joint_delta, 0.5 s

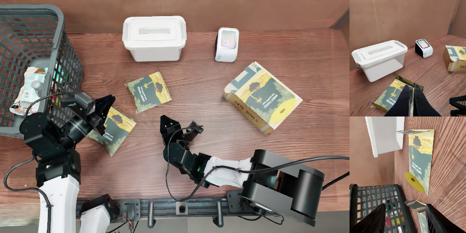R joints 61 100 30 42 38 109, 280 46 100, 88 34 -34, -33 -8 -94, 42. L joints 17 56 32 8 58 12, 306 189 266, 73 -66 -14, -67 -74 2, 0. Camera 60 29 792, 33 -3 -94, -8 -100 0

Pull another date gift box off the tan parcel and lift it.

R460558478568716555505
